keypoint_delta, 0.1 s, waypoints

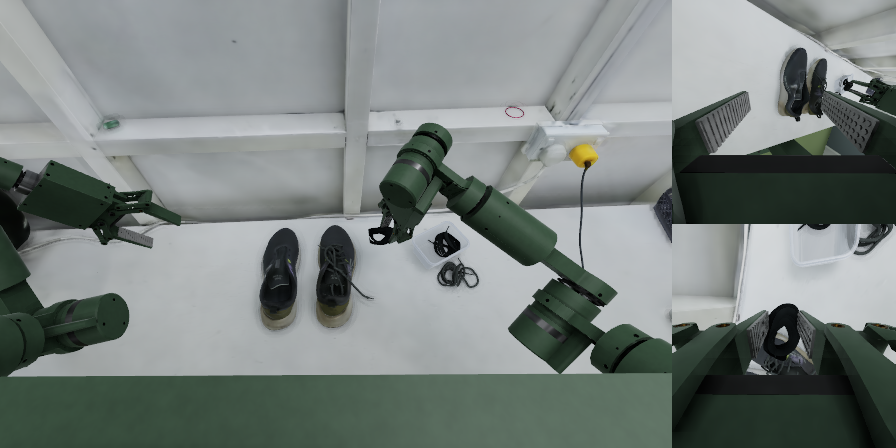R 130 645 435, -3 98 20, 39 20 -90, 35. L -348 544 363, 57 81 13, 79 -58 19, 84. Base. Head 0 55. Camera 787, 0 82 58, 100 0 0

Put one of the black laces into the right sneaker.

R444495461477499491510497529 L500500500504497501497503499 B499499501 E500499
